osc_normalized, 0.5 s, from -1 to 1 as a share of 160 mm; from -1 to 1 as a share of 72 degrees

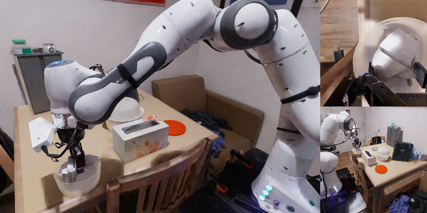R 457 521 90, 0 0 -100, 100 -8 0, 63. Camera -62 634 545, 67 -61 -42, -64 -76 7

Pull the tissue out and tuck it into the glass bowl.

[0.017, -0.015, -0.262, 0.000, 0.000, 0.000, 0.46]
